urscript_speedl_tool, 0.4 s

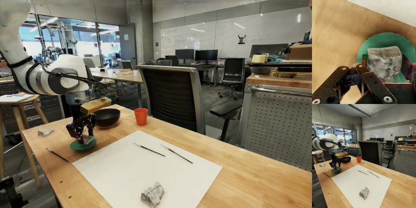R -311 346 594, 1 100 1, -37 1 -93, 49. Camera 387, -1 31 95, 100 2 0

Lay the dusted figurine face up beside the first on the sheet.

speedl(in_tool([-0.001, -0.001, -0.024, 0.00, 0.00, -0.01]), a=5)
rq_move(228)
